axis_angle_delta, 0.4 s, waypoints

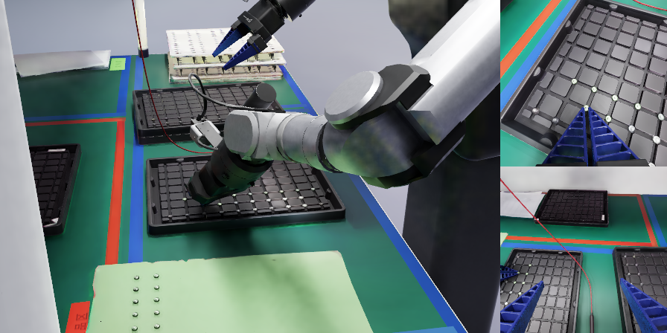R 328 -386 230, 81 11 -58, 12 -99 -2, 103. L 392 -134 27, 31 -63 -71, -90 -45 0, 7. Camera 467 914 616, -14 -89 -44, -99 15 0

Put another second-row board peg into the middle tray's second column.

right position: 0.0 0.0 0.0
left position: -0.1 0.1 -0.2; gripper: 0.3
